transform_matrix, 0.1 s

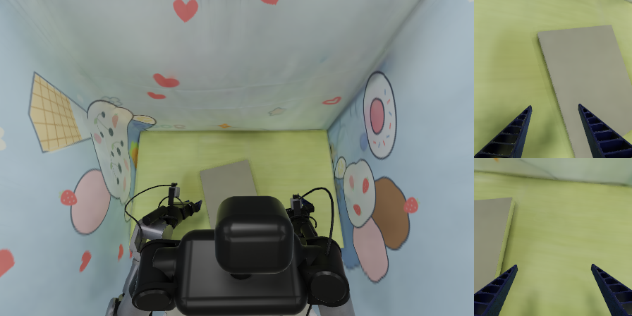R 247 -225 108, 80 12 -58, 16 -99 2, 103. L 254 199 90, 55 -37 -75, -8 -91 40, 67. Camera 36 5 1230, 35 0 -94, -2 -100 -1
right matrix: 0.572 0.163 0.804 0.247 0.110 -0.987 0.121 -0.225 0.813 0.019 -0.582 0.108; gripper: 0.103
left matrix: 0.834 -0.081 0.545 0.254 0.155 -0.914 -0.374 0.199 0.529 0.396 -0.750 0.090; gripper: 0.067

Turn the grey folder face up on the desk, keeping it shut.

left matrix: 0.876 -0.042 0.481 0.260 0.212 -0.862 -0.460 0.196 0.434 0.505 -0.746 0.083; gripper: 0.048
